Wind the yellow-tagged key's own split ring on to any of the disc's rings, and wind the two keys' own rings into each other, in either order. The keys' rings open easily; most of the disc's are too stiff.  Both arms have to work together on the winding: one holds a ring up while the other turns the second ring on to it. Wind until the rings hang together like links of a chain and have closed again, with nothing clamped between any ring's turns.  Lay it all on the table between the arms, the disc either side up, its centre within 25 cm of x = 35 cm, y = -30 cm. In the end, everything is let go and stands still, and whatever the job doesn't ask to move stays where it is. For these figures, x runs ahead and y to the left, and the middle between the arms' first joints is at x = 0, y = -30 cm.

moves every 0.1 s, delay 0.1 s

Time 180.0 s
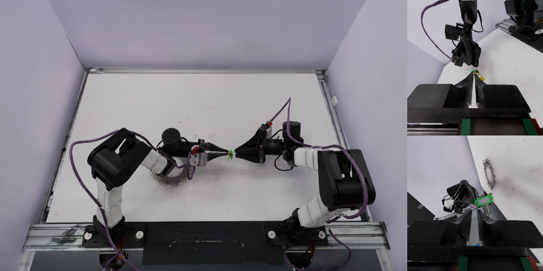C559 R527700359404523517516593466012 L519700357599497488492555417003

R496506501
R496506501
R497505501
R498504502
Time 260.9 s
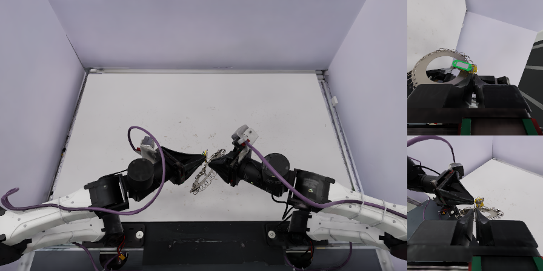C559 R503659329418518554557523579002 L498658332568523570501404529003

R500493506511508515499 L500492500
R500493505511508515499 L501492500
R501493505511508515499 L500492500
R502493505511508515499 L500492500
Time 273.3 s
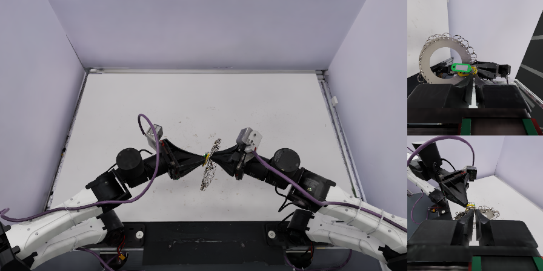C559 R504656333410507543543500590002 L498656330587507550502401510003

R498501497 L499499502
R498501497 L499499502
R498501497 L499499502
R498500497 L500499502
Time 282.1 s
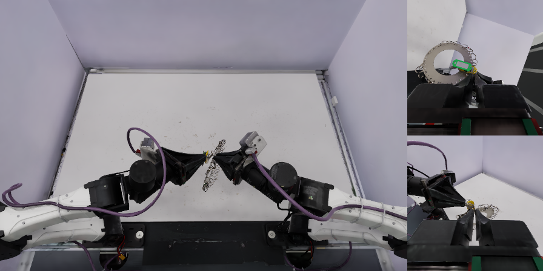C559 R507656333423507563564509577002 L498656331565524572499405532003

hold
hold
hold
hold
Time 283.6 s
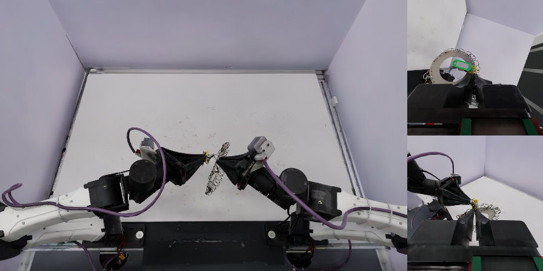C559 R508653327421503561561510579002 L498656331565524572500405532003

R501514498499503496499
R500513500499504496499
R497513498499503496499
R495513496499502497499
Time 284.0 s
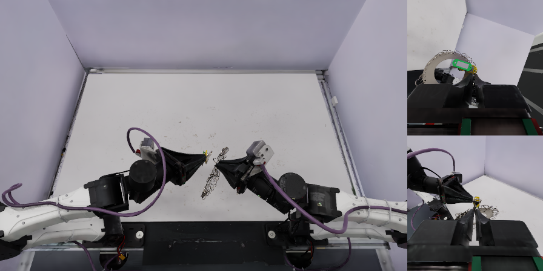C559 R508654325421504562562509578002 L498656331565524572500405532003

R496511498499502498499
R498508500
R500507501
R501506501
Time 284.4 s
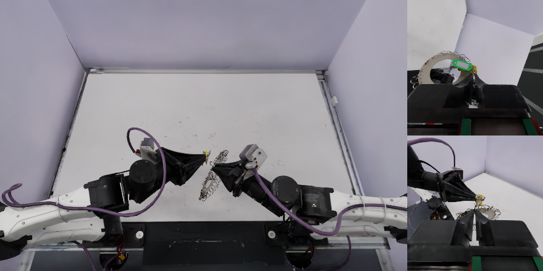C559 R506657325422506562562508578002 L498656331565524572500405532003

R501505501
R501506501
R501506500
R501506500
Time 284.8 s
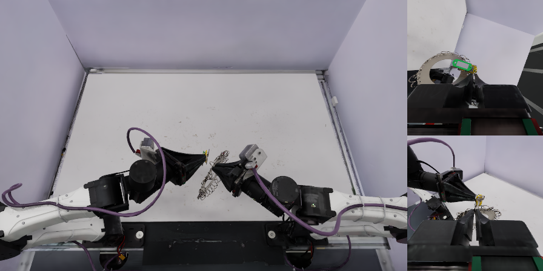C559 R506657325422506563563508577002 L498656331565524572500405532003

R501503500
hold
hold
hold
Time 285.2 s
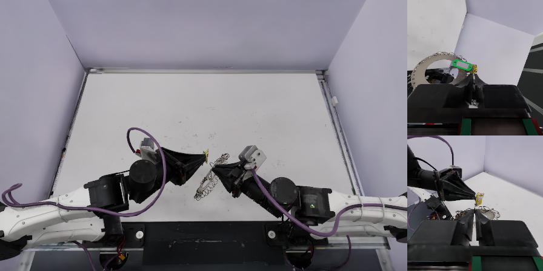C559 R506658325423507563563508577002 L498656331565524572500405532003

hold
hold
hold
hold
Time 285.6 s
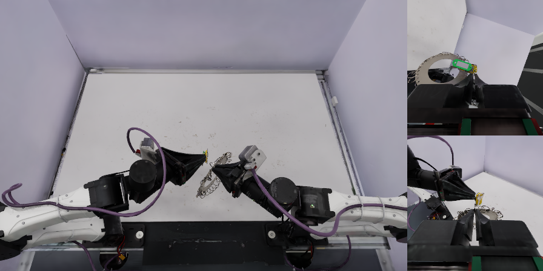C559 R506658325423507563563508577002 L498656331565524572500405532003

hold
hold
hold
hold
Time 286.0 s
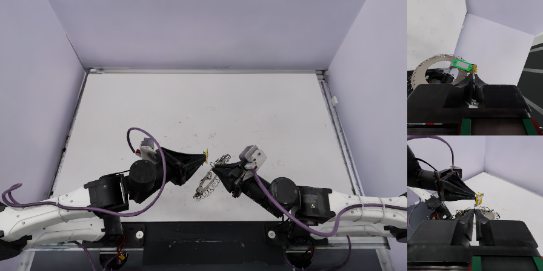C559 R506658325423506563563508577002 L498656331565524572500405532003

hold
hold
hold
hold
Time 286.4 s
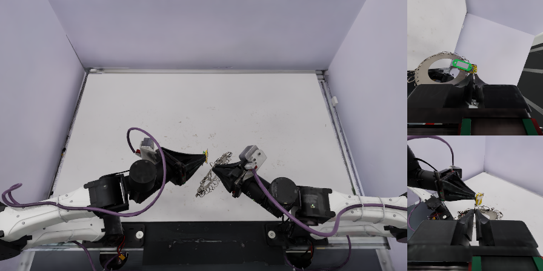C559 R506658325423506563563508577002 L498656331565524572500405532003

hold
hold
hold
hold
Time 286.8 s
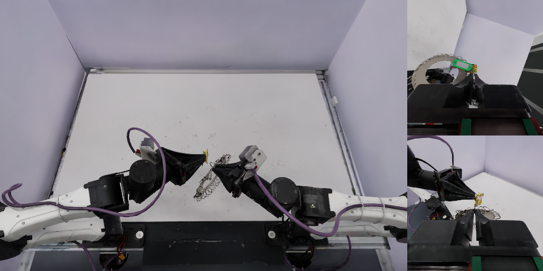C559 R506658325423506563563508577002 L498656331565524572500405532003

hold
hold
hold
hold
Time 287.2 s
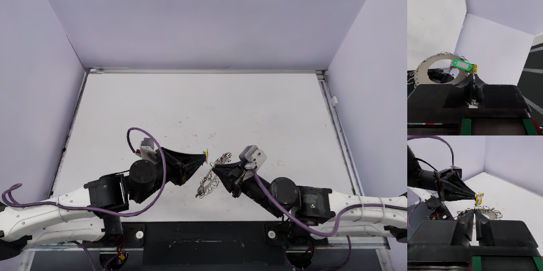C559 R506658325423506563563508577002 L498656331565524572500405532003

hold
hold
hold
hold
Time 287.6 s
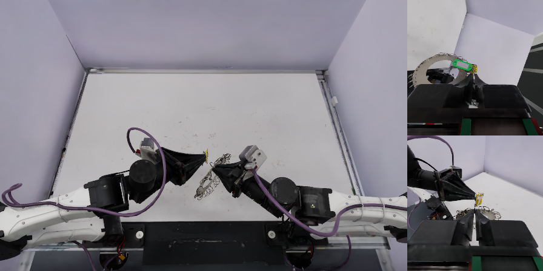C559 R506658325423506563563508577002 L498656331565524572500405532003

hold
hold
hold
hold
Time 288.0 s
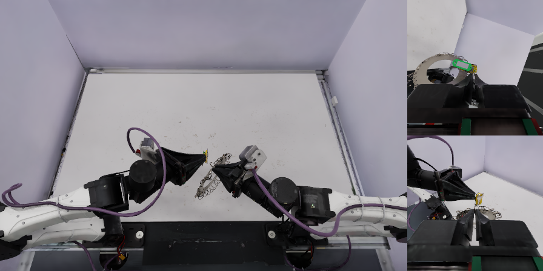C559 R506658325423507563563508577002 L498656331565524572500405532003

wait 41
R498500501499501499499
R496500503498501498499
R494501505497502497499
R493503505496502496499
R493506505495501495499
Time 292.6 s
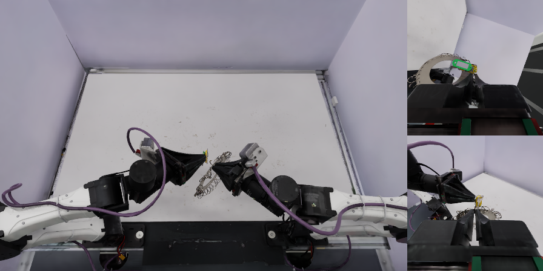C559 R506655325423507563564509576002 L498656331565524572500405532003

R494508504495500495499
R496507503496499495499
R497506502496499496499
R497503501497499497499
